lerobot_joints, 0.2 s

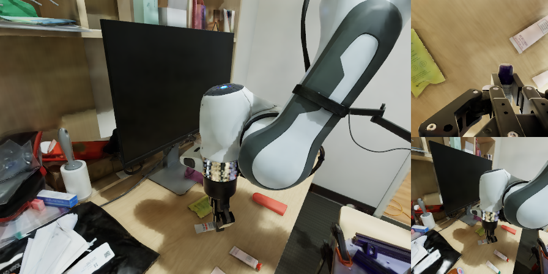R joints -26 8 32 -151 -18 155 -26, 403 56 78, -6 -6 -100, -76 65 1, 17. Camera 248 398 507, 47 -76 -45, -82 -56 8
{"j1.pos": -25.6, "j2.pos": 8.4, "j3.pos": 32.0, "j4.pos": -151.2, "j5.pos": -17.9, "j6.pos": 155.1, "j7.pos": -25.8, "grip.pos": 19}

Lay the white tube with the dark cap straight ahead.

{"j1.pos": -26.9, "j2.pos": 1.7, "j3.pos": 31.1, "j4.pos": -157.3, "j5.pos": -7.3, "j6.pos": 154.1, "j7.pos": -12.0, "grip.pos": 0}
